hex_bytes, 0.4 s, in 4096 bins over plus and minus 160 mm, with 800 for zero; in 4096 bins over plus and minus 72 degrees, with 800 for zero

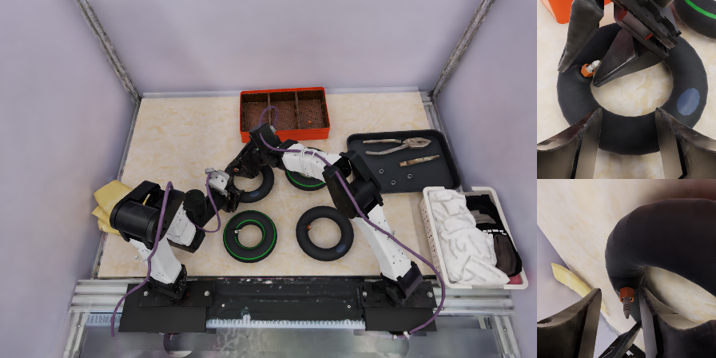R -144 931 558, -63 71 32, 57 70 -43, 36. L -142 925 482, 55 22 81, 83 1 -56, 50. Camera 979, -3 88 48, 100 4 0

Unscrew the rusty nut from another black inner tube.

8007FF80780480880998180080080080080080069E
